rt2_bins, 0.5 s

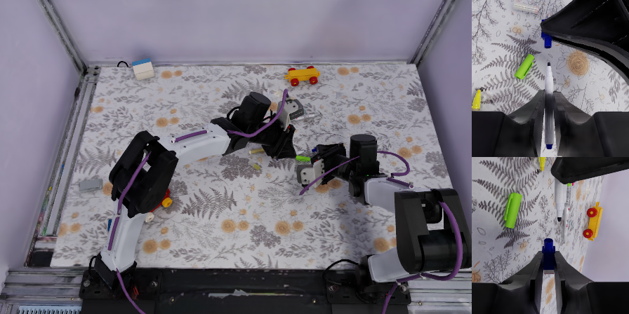R 360 -210 75, 61 59 -53, 54 18 82, 12. L 347 -132 96, 14 -84 -52, -88 -34 32, 8. Camera -180 -15 978, 50 4 -87, 2 -100 -3

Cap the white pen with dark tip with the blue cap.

0 128 129 128 128 128 128 255 128 128 129 128 128 128 255
